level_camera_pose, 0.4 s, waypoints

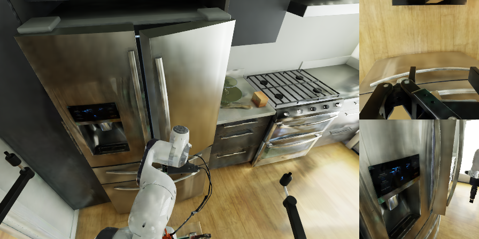R -29 909 537, -10 99 -4, -98 -10 -15, 73. Camera 1097, 0 68 73, 100 0 0
R493727384490599496402490485073

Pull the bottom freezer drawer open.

R498751380508600502408508462070
